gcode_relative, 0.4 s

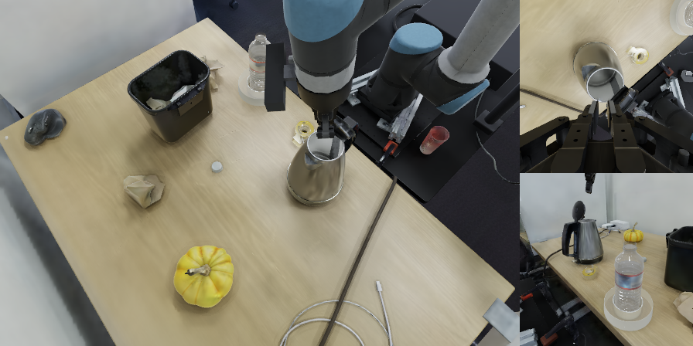R 463 72 307, -26 0 -97, -68 -71 18, 12. Camera 776 251 780, -30 -34 -89, -74 67 0

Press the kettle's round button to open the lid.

G91 G1 X5.1 Y-0.1 Z9.9 A0.0 B0.0 C0.0 S81.2
